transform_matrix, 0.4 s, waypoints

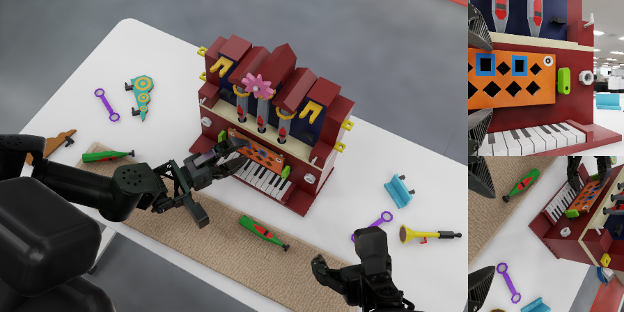R 424 -333 170, 54 45 -71, 65 -76 1, 87. L 578 -32 98, 85 -52 0, 0 0 -100, 76. Camera 5 -327 1204, 42 25 -87, 51 -86 0
right matrix: 0.536 0.648 0.540 0.424 0.464 -0.761 0.453 -0.333 0.705 0.008 -0.709 0.170; gripper: 0.087
left matrix: -0.520 -0.003 0.854 0.578 -0.854 -0.004 -0.520 -0.032 0.005 -1.000 -0.001 0.098; gripper: 0.076

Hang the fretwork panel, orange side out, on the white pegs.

right matrix: 0.536 0.648 0.541 0.424 0.465 -0.761 0.452 -0.333 0.705 0.009 -0.709 0.169; gripper: 0.088
left matrix: -0.521 -0.003 0.854 0.584 -0.854 -0.005 -0.521 -0.032 0.005 -1.000 0.000 0.099; gripper: 0.064
